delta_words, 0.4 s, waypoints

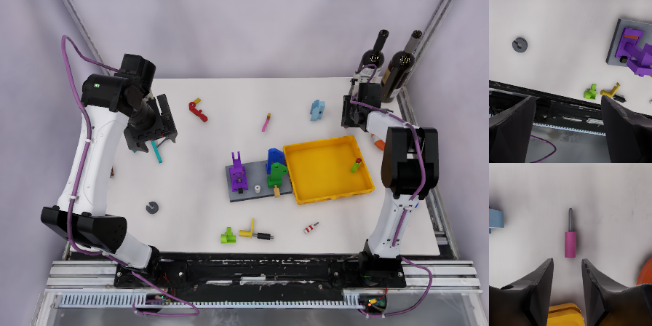R 339 914 682, 3 71 70, 100 1 -5, 30. L -232 669 440, -2 94 35, 94 -10 31, 62. Camera 970, -2 87 49, 100 3 0

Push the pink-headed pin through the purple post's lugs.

R right 2 down 40 away 15 tipnear 1 cw 1 close 1 L down 1 tipaway 0 open 1
